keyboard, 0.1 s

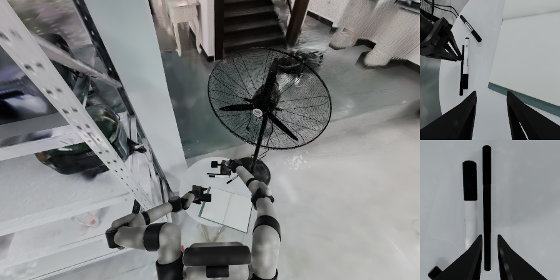R 46 1155 652, -35 93 7, 6 -6 100, 17. L -60 1083 479, 61 64 46, -4 61 -79, 35. Camera 1182, -2 77 64, 100 3 0

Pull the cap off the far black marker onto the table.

R> f2
